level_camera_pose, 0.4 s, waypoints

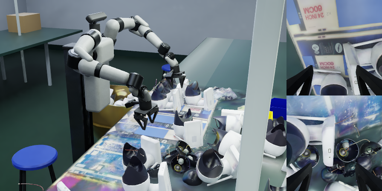R 21 657 1410, 11 99 12, 58 -16 79, 63. L 213 665 1993, 14 99 -8, -86 17 48, 63. Camera 869, 0 34 94, 100 0 0
R505664603511599512558484579063 L553666748514599492414517548063

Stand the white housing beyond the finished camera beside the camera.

R505664603511599512559484579064 L558665711511599488432517571064
